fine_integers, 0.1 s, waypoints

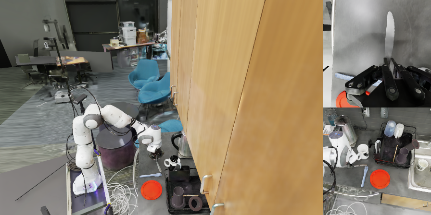R 507 -130 59, 0 0 -100, 99 -13 0, 12. Camera 81 -1112 1205, 37 77 -51, 90 -43 0
50673,-13036,5909,23602,20679,12,1236

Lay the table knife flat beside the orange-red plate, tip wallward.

48158,-15215,7086,24718,19279,57,32
